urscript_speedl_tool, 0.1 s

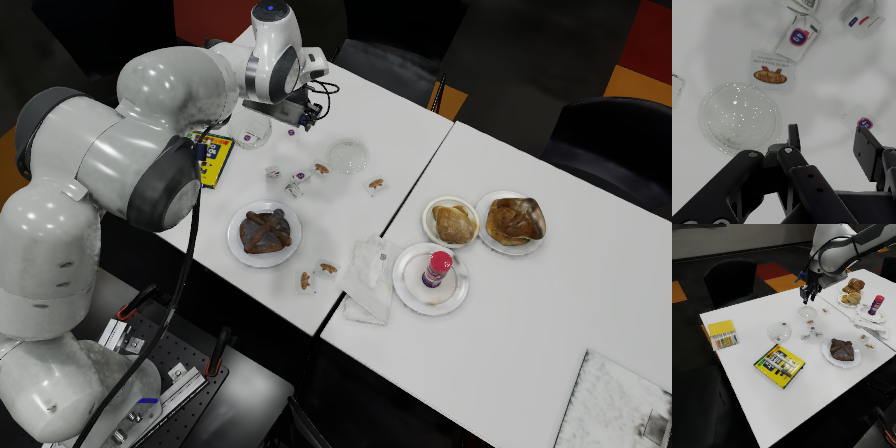R -82 903 742, 8 99 6, -87 4 49, 45. Camera 1072, 1 89 45, 100 -1 0

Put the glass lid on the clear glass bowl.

speedl(in_tool([-0.107, -0.201, 0.033, 0.02, -0.10, 0.24]), a=5)
rq_move(124)
